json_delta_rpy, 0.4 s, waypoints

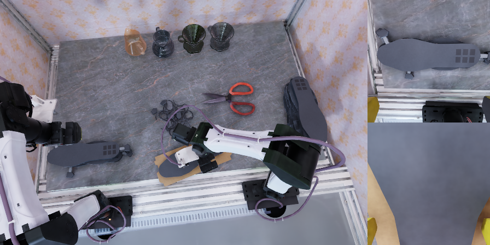R 153 -73 24, -2 -4 -100, 96 28 -3, 92. L 215 364 245, 16 4 -99, -1 -100 -4, 92. Camera -4 3 878, 33 -2 -94, -11 -99 -2

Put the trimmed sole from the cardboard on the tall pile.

{"right": {"position": {"x": 2.4, "y": 3.7, "z": -4.0}, "rotation": {"roll": 1.8, "pitch": -1.0, "yaw": 0.8}, "grip": 0.56}, "left": {"position": {"x": 0.4, "y": 0.0, "z": 0.8}, "rotation": {"roll": 0.3, "pitch": -0.2, "yaw": -0.1}, "grip": 1.00}}
